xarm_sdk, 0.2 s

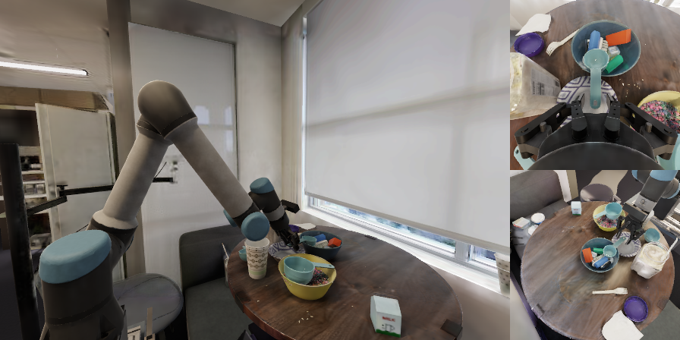R 629 61 67, 49 4 -87, 7 -100 0, 46. Camera 166 -551 430, 44 89 -9, 89 -45 -1
arm.set_servo_cartesian([628.8, 61.0, 66.7, -179.8, -29.6, 3.9])
arm.set_gripper_position(460)

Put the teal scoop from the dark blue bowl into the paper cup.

arm.set_servo_cartesian([631.9, 60.7, 63.7, -180.1, -30.0, 3.2])
